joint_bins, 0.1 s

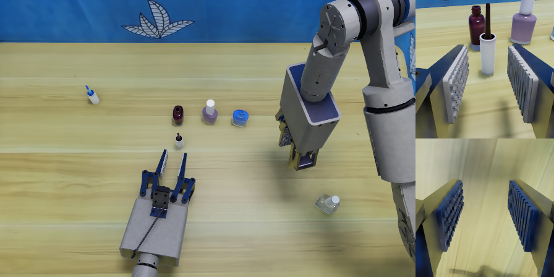R joints -42 93 94 -81 17 131 100, 472 -214 122, -12 -5 -99, -96 -23 13, 35. L joints 45 107 -5 -71 32 84 -106, 476 -2 50, 93 -17 -33, -18 -98 0, 29. Camera 271 -55 777, 33 -2 -95, -1 -100 2

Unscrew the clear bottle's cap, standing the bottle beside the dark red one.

121 132 137 118 117 133 157 114 128 128 128 128 128 128 128 98
